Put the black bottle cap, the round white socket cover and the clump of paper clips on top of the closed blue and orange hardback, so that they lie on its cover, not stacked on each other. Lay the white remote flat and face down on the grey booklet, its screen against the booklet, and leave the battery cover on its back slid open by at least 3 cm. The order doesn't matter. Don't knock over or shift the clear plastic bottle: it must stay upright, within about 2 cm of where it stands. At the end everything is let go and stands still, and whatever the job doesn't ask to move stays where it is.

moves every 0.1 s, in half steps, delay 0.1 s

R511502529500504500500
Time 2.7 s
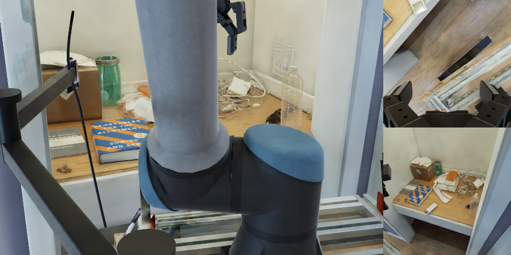C521 R506548481499600498590500457085

R520506556502508498500
R537512596504516496500
R545518616503522494500
R551522633503528494500
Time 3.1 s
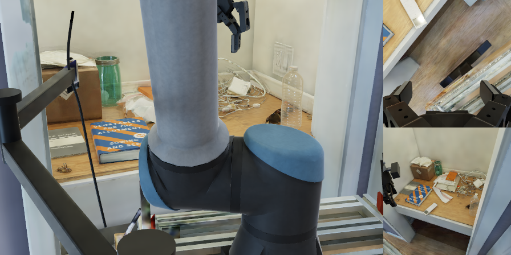C521 R512550496501600501586499450085

R551524633503528494500
R551528633505530493500
R551530631505532493500
R551534631505534491500
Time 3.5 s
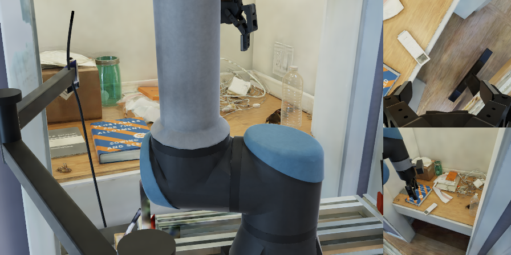C521 R520553518505600503577498436085

R551534631505534491500
R553538631505534491500
R551540629507534491500
R551542629507534491500
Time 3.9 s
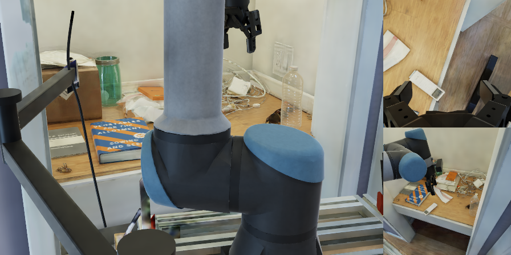C521 R530560545512599505559497420085

R551544629505534491500
R551546629505532493500
R550548627505532493500
R550550627505530493500
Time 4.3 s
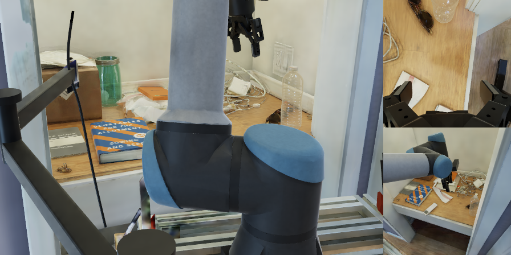C521 R538567566518598506544498410085

R550550627503530494500
R550552619503526494500
R547550613503524494500
R536542585502518496500
